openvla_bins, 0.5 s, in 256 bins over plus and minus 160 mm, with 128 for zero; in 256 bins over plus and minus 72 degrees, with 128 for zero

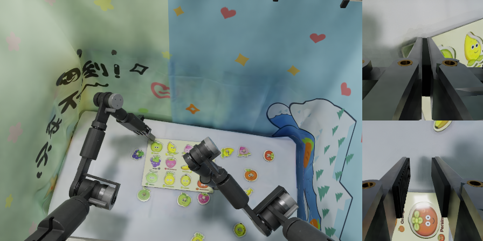R 163 242 1298, 40 34 85, -6 93 -35, 22. L -129 75 1437, 49 45 74, 82 4 -57, 0. Camera 1316, 1 -49 -87

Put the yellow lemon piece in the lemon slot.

162 203 99 122 136 100 82 128 128 128 128 128 128 0
